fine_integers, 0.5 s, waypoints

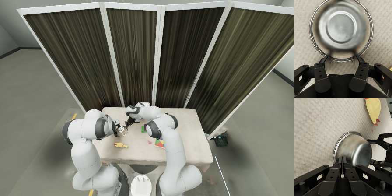R 512 184 40, -34 52 -79, -44 65 62, 1. L 443 295 20, 5 -9 -99, -84 -55 0, 55. Camera -110 -56 1147, 69 2 -72, 2 -100 0
51224,18381,4047,8092,-26864,-9307,117,44267,29467,1981,27153,-14657,1388,5508

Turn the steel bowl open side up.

50276,19982,6313,8418,-27872,-7132,0,44606,29082,2312,26294,-14050,3856,5500
